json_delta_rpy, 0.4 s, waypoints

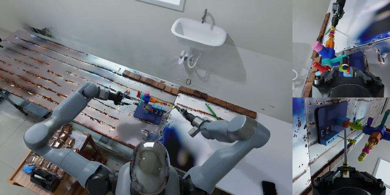R 530 -171 170, 73 57 -38, 5 50 86, 13. L 516 140 222, 18 -77 -62, -82 23 -52, 29. Camera -125 12 1229, 56 2 -83, 7 -100 2

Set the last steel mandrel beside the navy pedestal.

{"right": {"position": {"x": 37.1, "y": -23.2, "z": 16.6}, "rotation": {"roll": -10.0, "pitch": -16.4, "yaw": 19.1}, "grip": 0.00}, "left": {"position": {"x": 0.1, "y": -0.3, "z": 0.1}, "grip": 0.29}}
